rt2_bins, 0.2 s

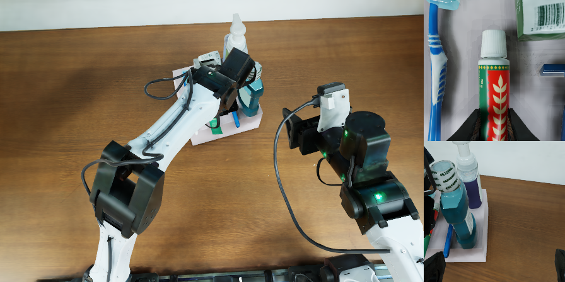R 329 -179 258, 87 22 -44, 24 -97 -1, 83. L 423 13 112, 39 10 -92, 24 -97 0, 19. Camera 22 29 899, 36 -2 -93, -5 -100 0

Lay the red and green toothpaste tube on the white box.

0 128 128 128 128 128 128 45 128 128 129 128 128 128 255
